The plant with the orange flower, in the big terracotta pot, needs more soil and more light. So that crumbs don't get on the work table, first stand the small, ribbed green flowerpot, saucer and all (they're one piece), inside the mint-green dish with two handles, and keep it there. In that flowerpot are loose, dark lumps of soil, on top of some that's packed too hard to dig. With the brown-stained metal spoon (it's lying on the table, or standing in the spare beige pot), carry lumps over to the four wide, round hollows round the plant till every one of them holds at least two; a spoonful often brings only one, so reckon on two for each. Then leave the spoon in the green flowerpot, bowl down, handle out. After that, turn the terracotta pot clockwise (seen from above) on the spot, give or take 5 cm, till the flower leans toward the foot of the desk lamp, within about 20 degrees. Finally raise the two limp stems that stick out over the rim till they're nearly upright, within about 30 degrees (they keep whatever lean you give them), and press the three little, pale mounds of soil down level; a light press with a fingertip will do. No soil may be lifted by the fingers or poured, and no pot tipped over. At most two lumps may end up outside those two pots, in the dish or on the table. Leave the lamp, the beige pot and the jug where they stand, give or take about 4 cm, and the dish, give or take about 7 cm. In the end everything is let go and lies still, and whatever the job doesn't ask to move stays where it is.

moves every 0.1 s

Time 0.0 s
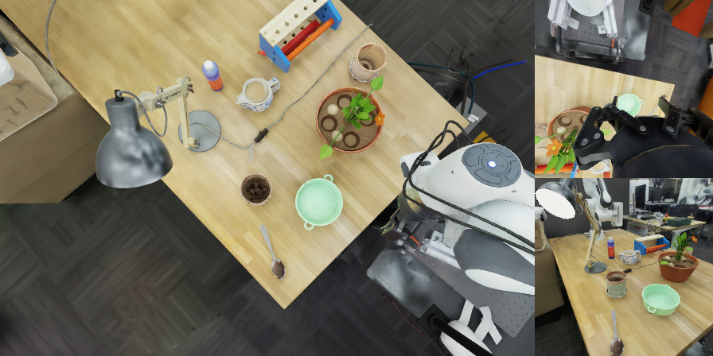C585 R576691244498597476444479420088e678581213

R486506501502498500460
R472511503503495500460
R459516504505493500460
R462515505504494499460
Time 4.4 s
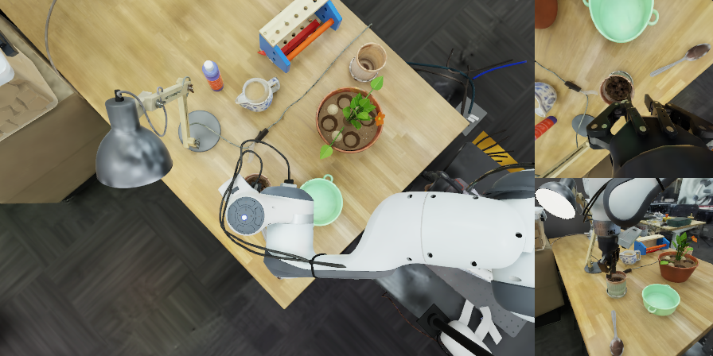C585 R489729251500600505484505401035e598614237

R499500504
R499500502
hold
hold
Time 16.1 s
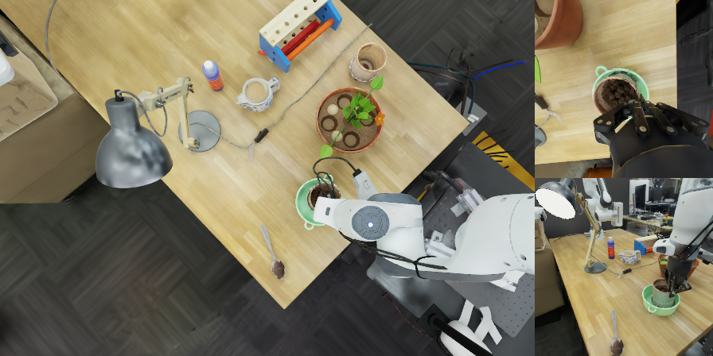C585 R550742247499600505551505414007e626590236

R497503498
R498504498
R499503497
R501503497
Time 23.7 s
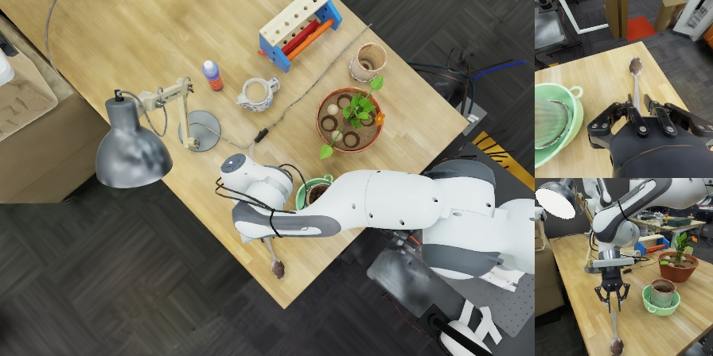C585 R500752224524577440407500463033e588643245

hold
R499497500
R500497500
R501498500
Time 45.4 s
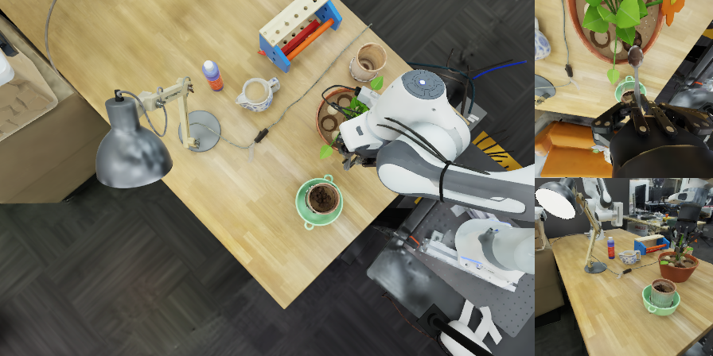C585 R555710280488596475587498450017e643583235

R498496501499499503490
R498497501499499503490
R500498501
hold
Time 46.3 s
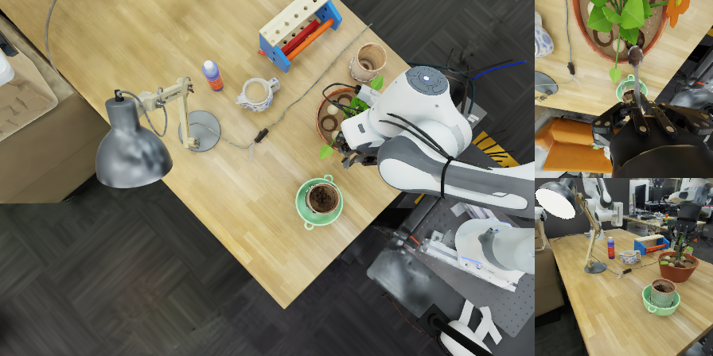C585 R554709281486596474587500451017e644583235

R493456485501500499490
R484447474496504503490
R478446465492508506490
R475461460487512509490
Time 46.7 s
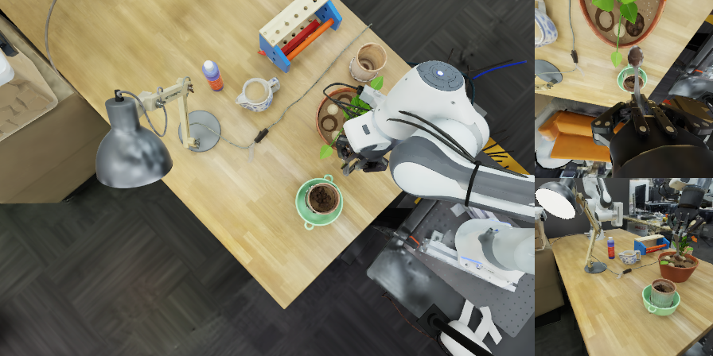C585 R550695273480593469586501449017e650581232

R475475458484514510490
R483491470488511507490
R486499471488510506490
R487501472489509506490
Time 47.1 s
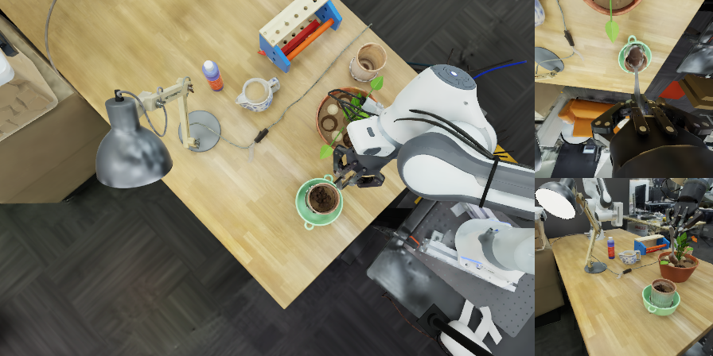C585 R544690264469586459581501441017e653580231

R487500473489508507490
R490504477492506507490
R492507481494504506490
R495509486496503504490
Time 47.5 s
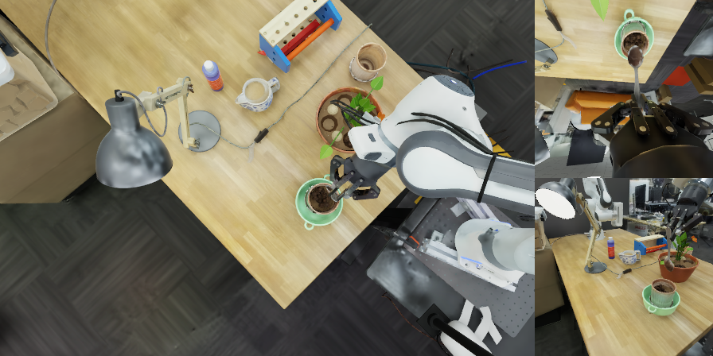C585 R541690256459576450577499436017e653580231

R496510489498503503490
R496511492499502502490
R496511493500502502490
R495512494500502502490
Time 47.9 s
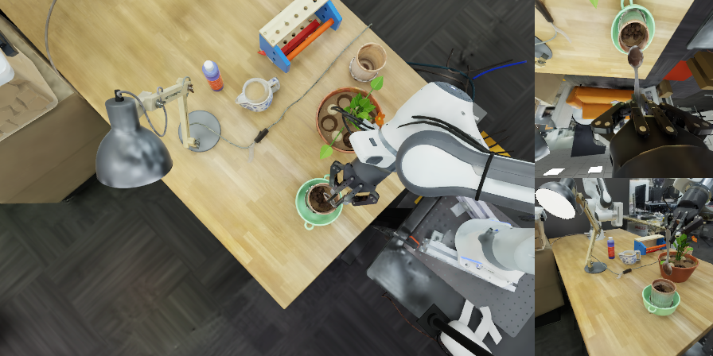C585 R540691252456573447576499435017e653580230

R495512494500502502490
R496512497
R497512500
R497512502502502499490
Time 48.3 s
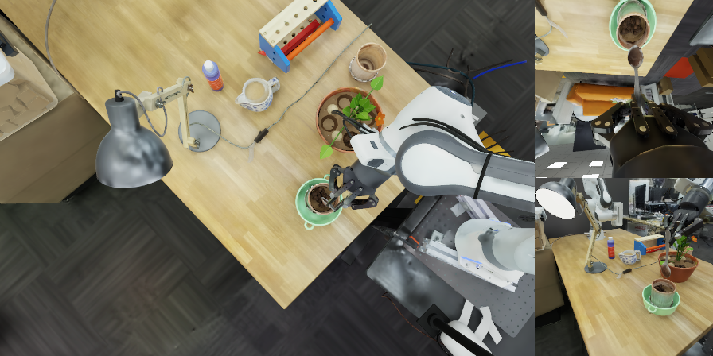C585 R539691250454570445576499435017e653580230

R497511503502502499490
R497510503502502499490
R498507502
R498504501
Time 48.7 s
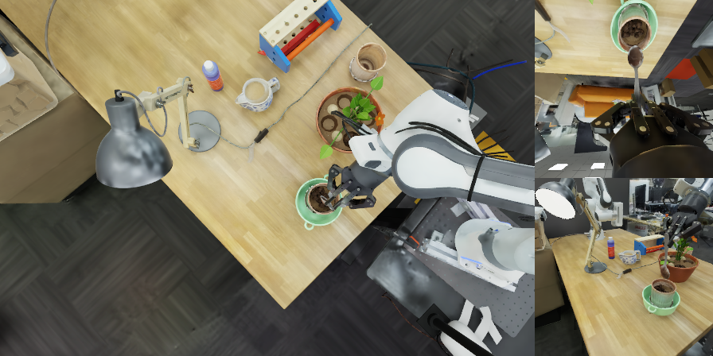C585 R539694251454572447575500434017e652580231

hold
hold
hold
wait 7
R497512498496500505490
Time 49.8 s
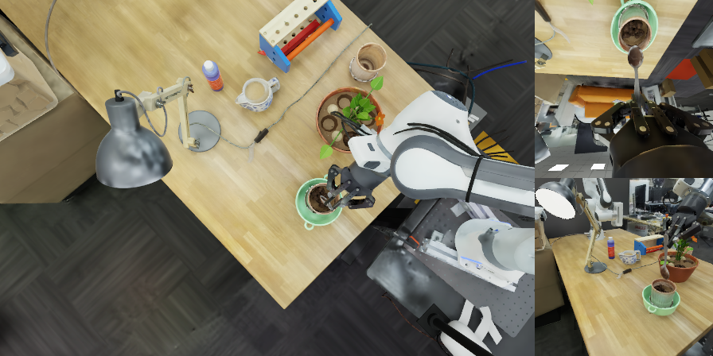C585 R539694251454572448575500434017e652580231

R494527495491500510490
R495535495490500511490
R501545498492499506490
R505547501495498501490
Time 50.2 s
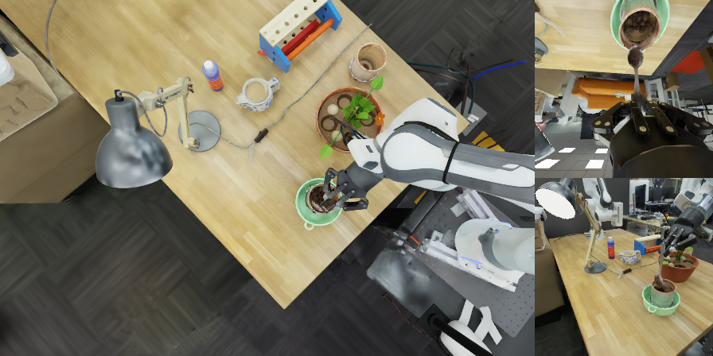C585 R536701249446563444574502432017e645582233

R504542501497497499490
R502537500499497498490
R495527497505498494490
R489519494510499490490
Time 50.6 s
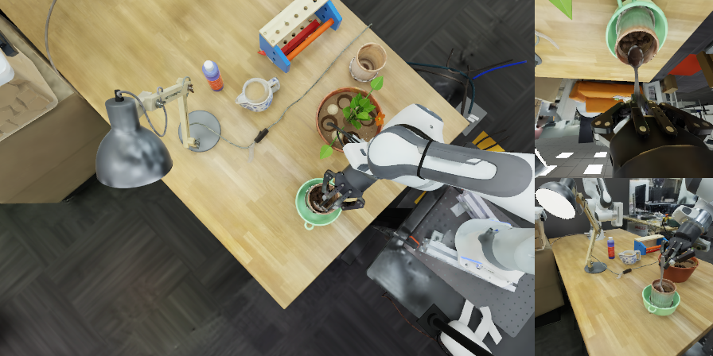C585 R538714249449566444574501433017e636585234

R485513490516499487490
R484509486518500484490
R486508486519500483490
R490509489518501483490
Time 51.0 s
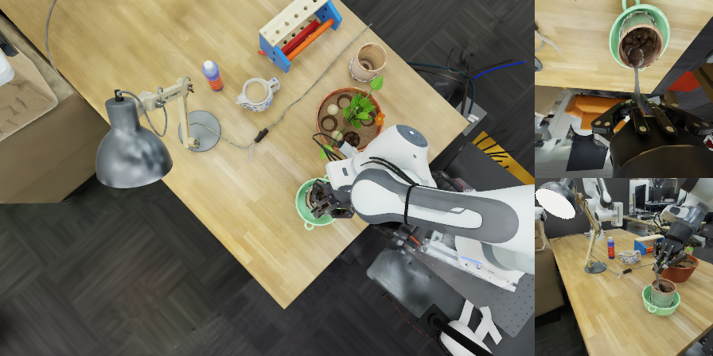C585 R533717245460581457576502435017e635585231

R493511492517501483490
R494512496517502483490
R495515497517502483490
R494518498518502483490
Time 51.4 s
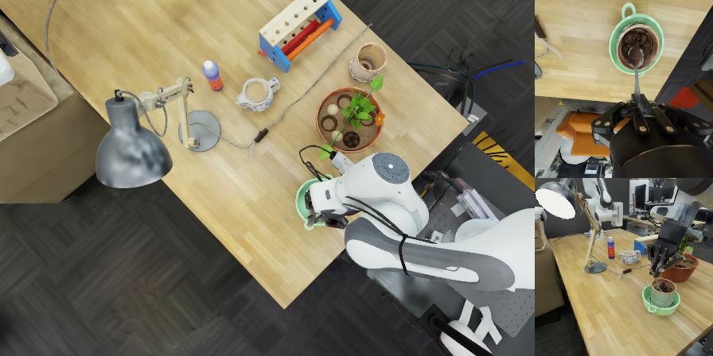C585 R531719241474593472576502435017e633585227

R494521498518502483490
R494522500518503483490
R495522502519503483490
R496522504519503483490
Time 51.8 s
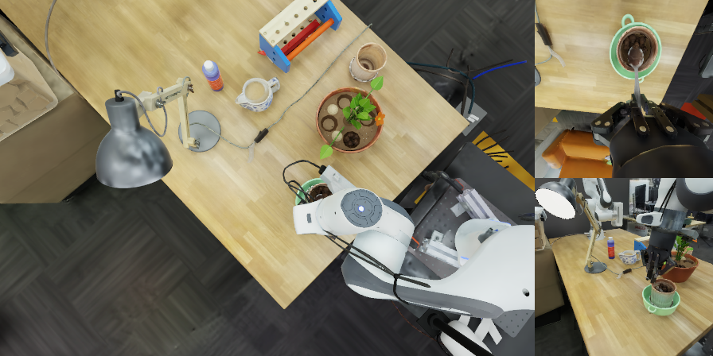C585 R529723238488599490576503436017e628588224

R497522505519503482490
R499521507518503481490
R500520510517503481490
R502519512517503482490
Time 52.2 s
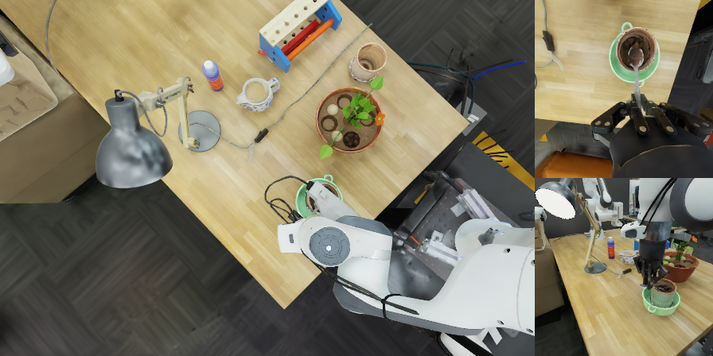C585 R527727236501600505577502436017e621592219

R503518513516503483490
R505518513516503484490
R504511513510503490490
R502505512504503495490
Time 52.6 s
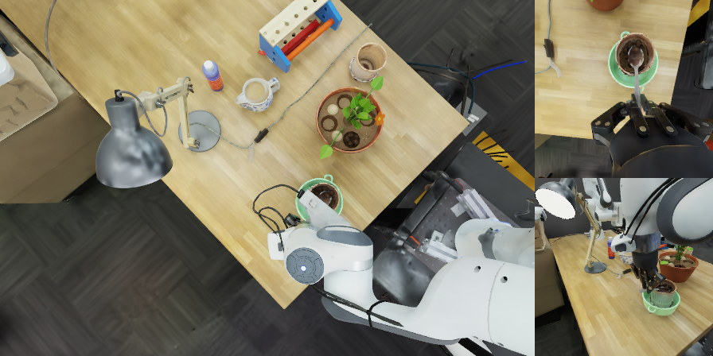C585 R528731236512598515576500436017e615596215

R503501511502503498490
R504501511502502498490
R504501511502502498490
R504501511502502498490
R500501507506502495490
R497502503510502492490
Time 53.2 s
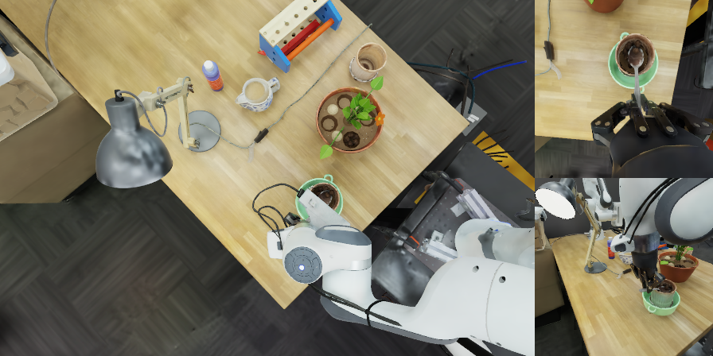C585 R528731237514598516576500434017e614596215

R493500498511501490490
R489498493511500491490
R487498491513500490490
R488498492515501489490
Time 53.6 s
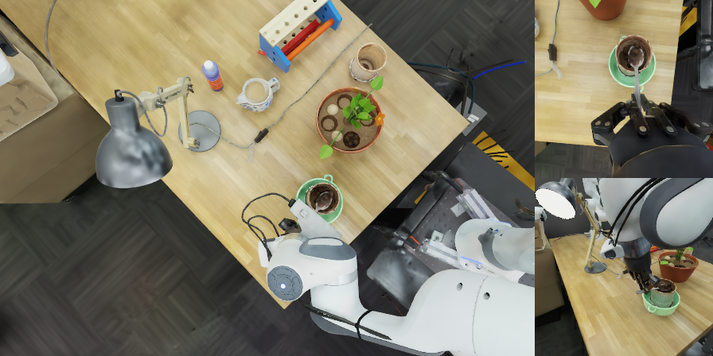C585 R526730234521595522576499435017e611600212

R489499494516501488490
R491500497513501491490
R492504501514501491490
R495506504514501490490
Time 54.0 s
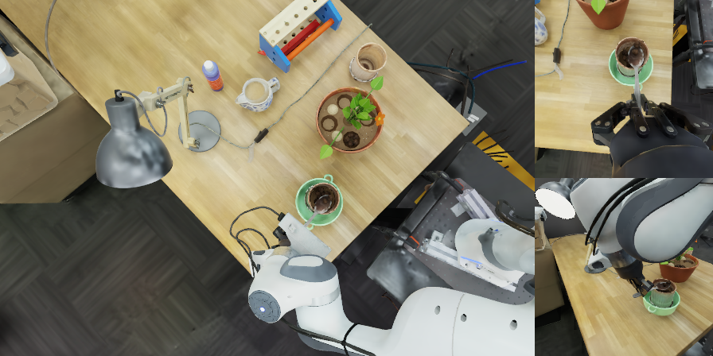C585 R524731231530590533575499434017e605606207

R496506505515500489490
R495507505514500490490
R495507505513500491490
R496504505510500493490
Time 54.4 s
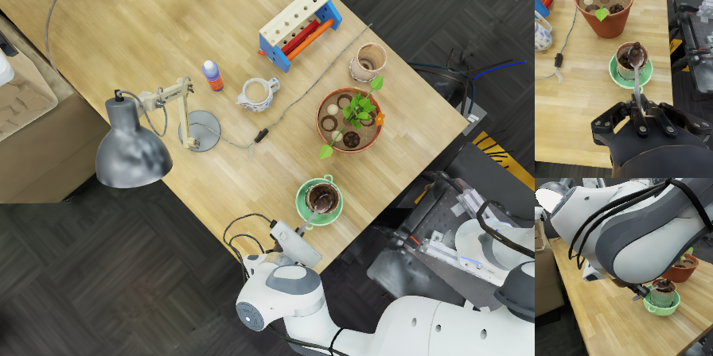C585 R523733231537584540575498434017e601613204

R497501506508500496490
R498498506506501498490
R499496505505501498490
R500495504505501498490
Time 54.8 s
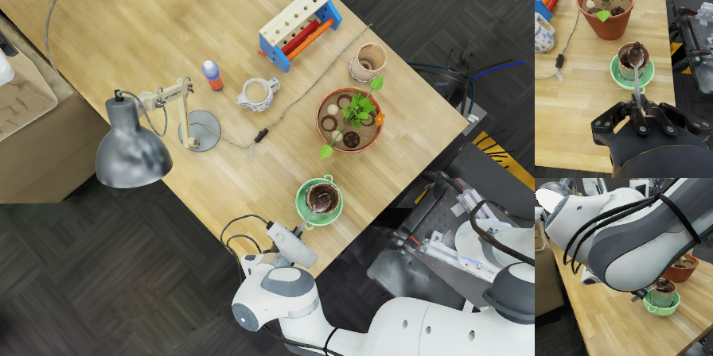C585 R523734232539581543575498434017e599616203

R501496503504500498490
R500498502504500499490
hold
hold
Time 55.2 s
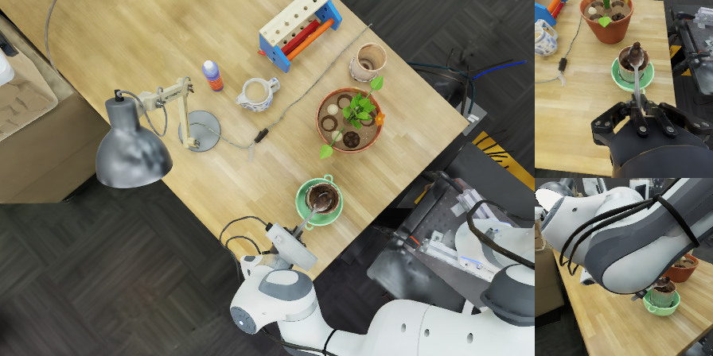C585 R523733232540579545575500434017e598617202

hold
hold
hold
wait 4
R504484515
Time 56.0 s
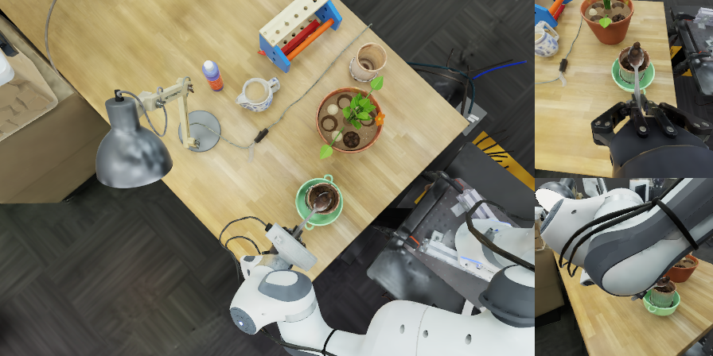C585 R522733233540579546575500434017e598617202

R507469531
R506465543
R506467547497500500490
R507477537495500500490
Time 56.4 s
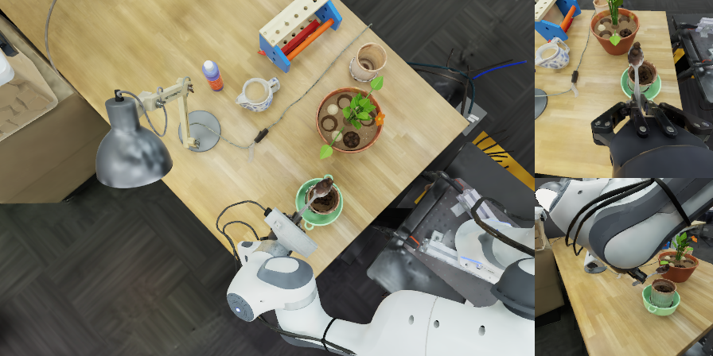C585 R521726243540578548574503433017e599614205

R505489536495499500490
R502498536496499500490
R499503536496498500490
R495504540496498501490
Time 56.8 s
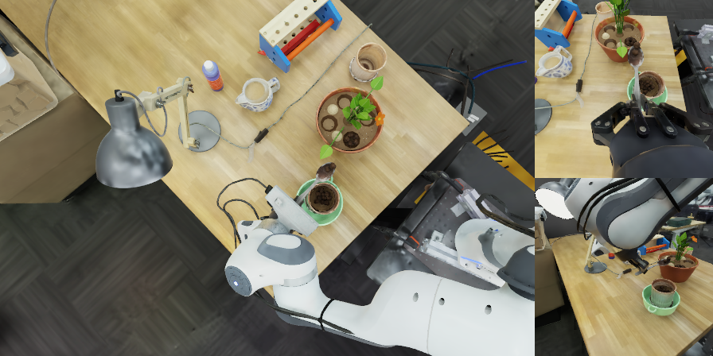C585 R522722256542579545573501431017e599613210

R491504544496498501490
R489505538497498501490
R486505540497497502490
R484505542498497502490
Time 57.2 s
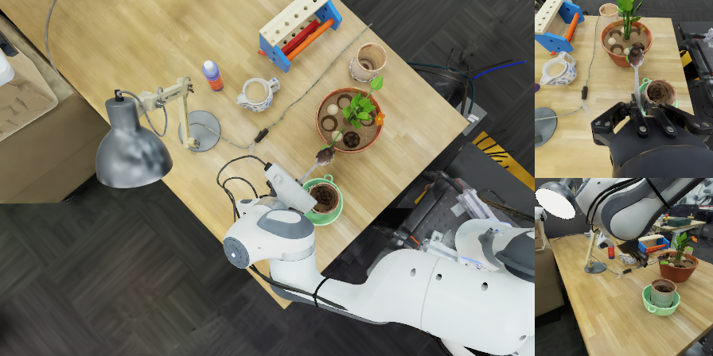C585 R521722268542579544572500430017e598614215

R485505537498497502490
R485505540498497502490
R484505543497497502490
R485505538497497502490
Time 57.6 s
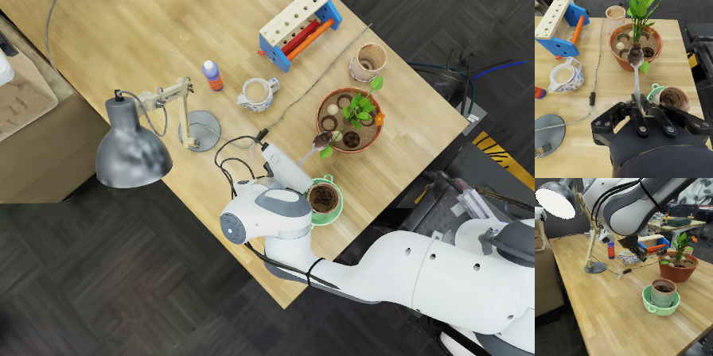C585 R519721279542580543571500430017e596616220

R486505542497498502490
R487505544497500502490
R488505539497500503490
R492506540496503504490
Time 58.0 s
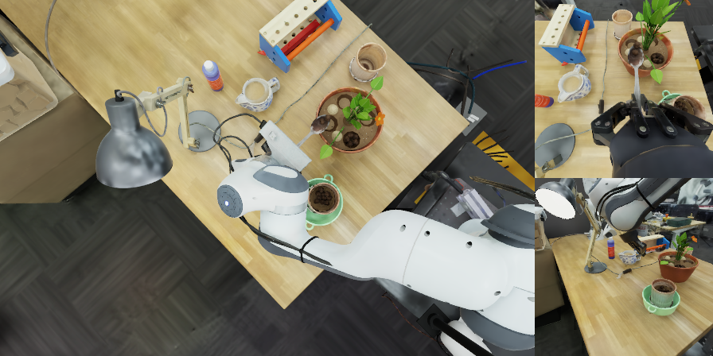C585 R518721290542580542570501429017e594619225

R497507541494506505490
R498507535494506505490
R502506538493509506490
R506506539493511506490
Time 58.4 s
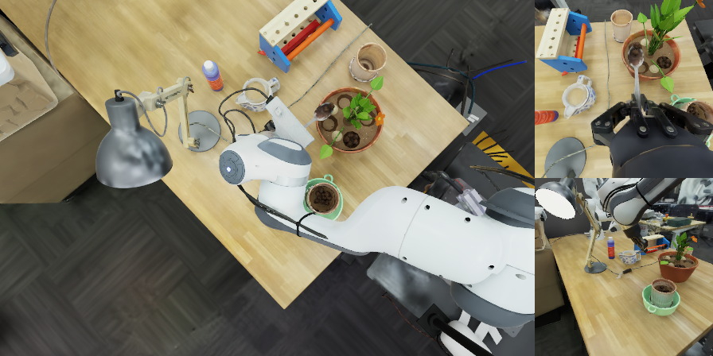C585 R520721302542583537564502423017e593621231

R504506531493509506490
R506503533492512508490
R506501534491515511490
R505498532490517514490
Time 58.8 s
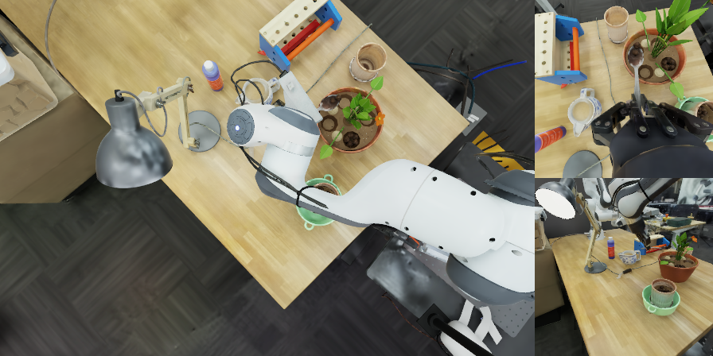C585 R523721313541587527553502415017e594622238

R505496530490518516490
R506494524490517518490
R505492519491515521490
R505490512491513523490
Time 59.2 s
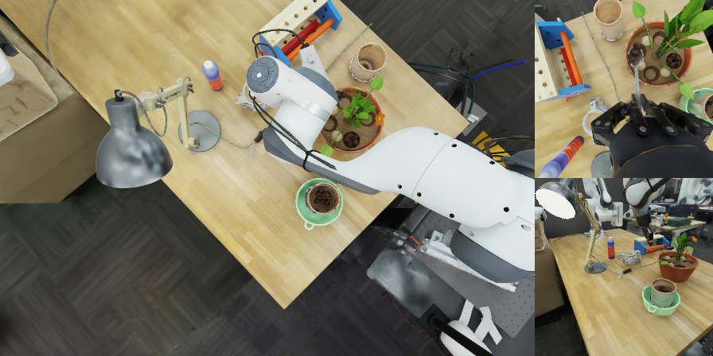C585 R526720325530594513536501407017e598620247

R509489505491512525490
R513487500491509526490
R516486497491507527490
R519483493491502528490
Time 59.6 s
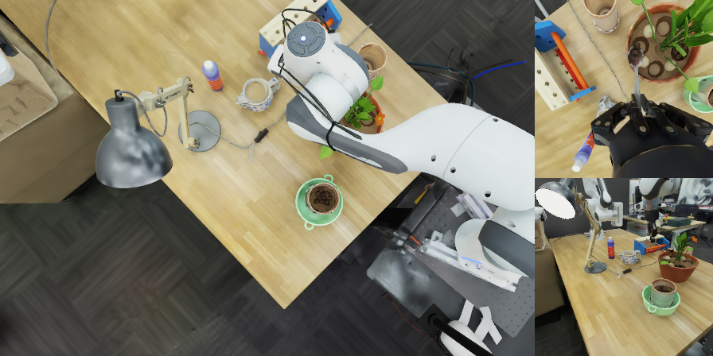C585 R528717329512599505526502403017e604612250

R521480490491499528490
R521481489493497525490
R519483489495497521490
R516487489497498517490
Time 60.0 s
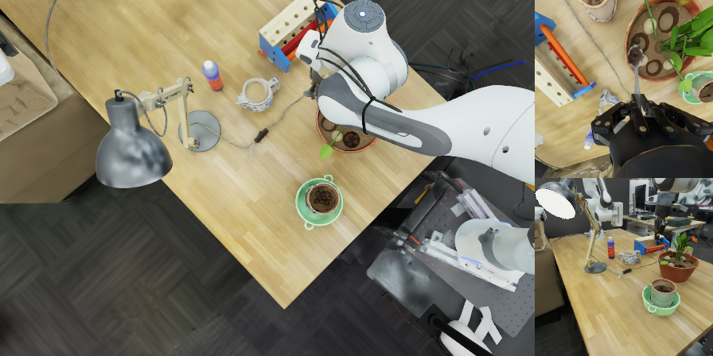C585 R533713330489599497525500403017e616601251

R512490490498498514490
R510492492498499513490
R509493494497498513490
R510493497497498514490
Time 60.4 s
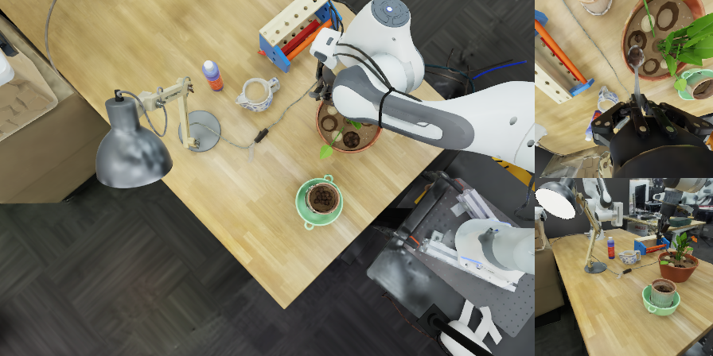C585 R536711328479598493526498403017e621598251

R509494498498499512490
R507494498500499509490
R504495497501499506490
R501495496502499505490
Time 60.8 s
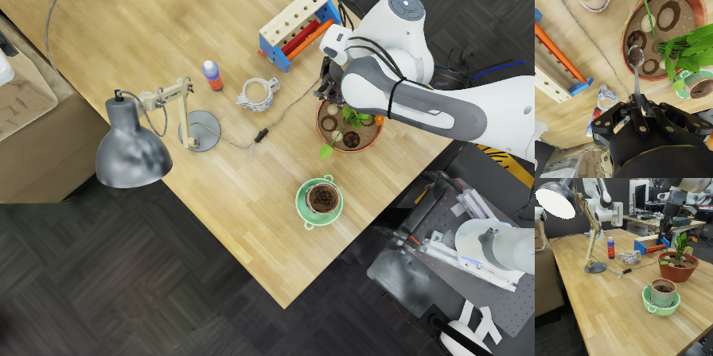C585 R537711329475596490527497404017e623597252

R500496496502500504490
R501496498502500504490
R503496498501500503490
R503497499
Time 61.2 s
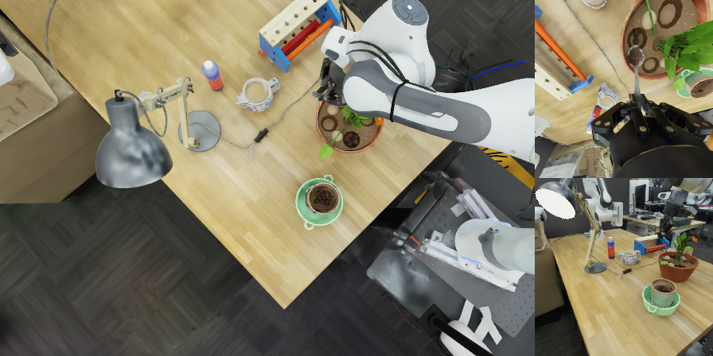C585 R537710328472596492527499404017e624596251

R502498500
hold
hold
R498501500
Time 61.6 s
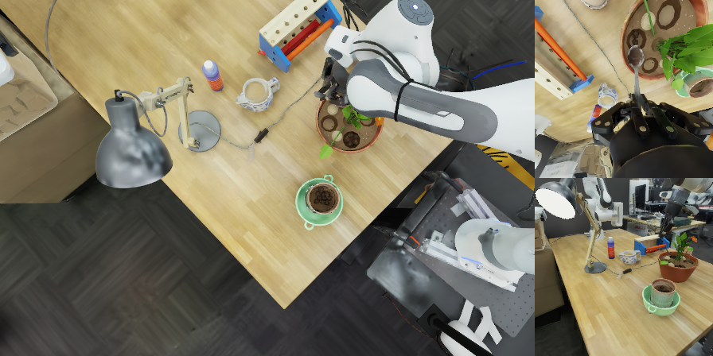C585 R538709328471595492527500404017e625595251

R499501501
R499501501
R499501502
R499501502
R499501502
R499501502
R499501502
R489486504501500498490
R479471506501500496490
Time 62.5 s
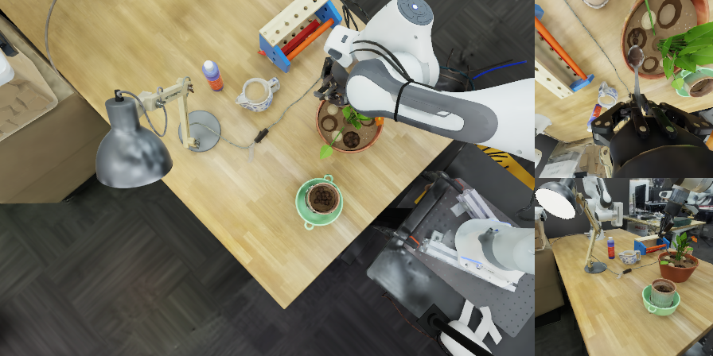C585 R537709328471595492527500404017e625595251

R465463506501500495490
R455461505500501494490
R450465505500501493490
R448471506500501492490
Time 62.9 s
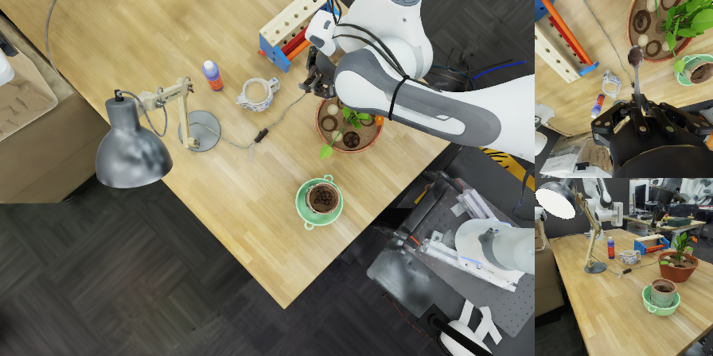C585 R524695328472596493528501404017e623596251

R463484507500501493490
R478495508501501494490
R492503508500501495490
R500505506500502495490
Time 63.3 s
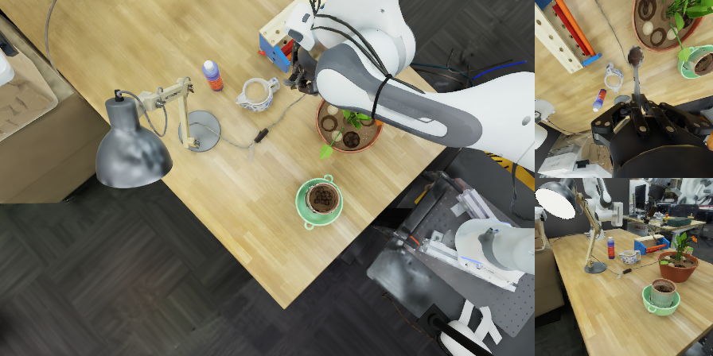C585 R516691329473596493528501404017e618600252

R502504504500502495490
R503502503500502495490
R502501502500501496490
hold
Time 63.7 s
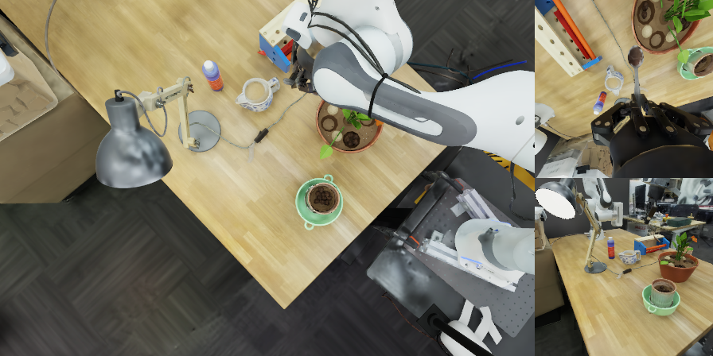C585 R517692330477597493527500404017e617602253

hold
hold
R500501495499499501490e502498499
R502501483496496503490e508493498
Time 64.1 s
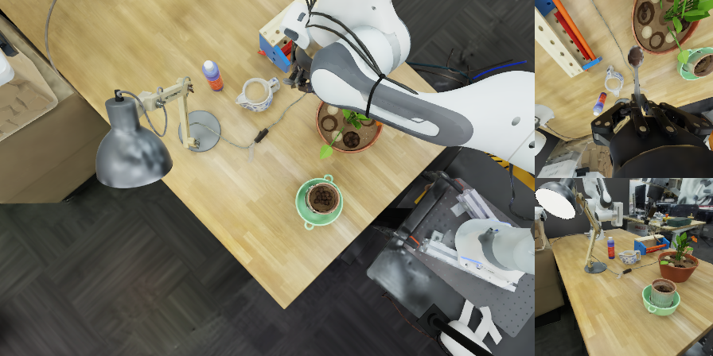C585 R517692330478597493527500404017e616602253

R504501466491492507490e516486496
R506499443486487512490e527477493
R510495421483483517490e539468488
R517488403482480520490e550460481
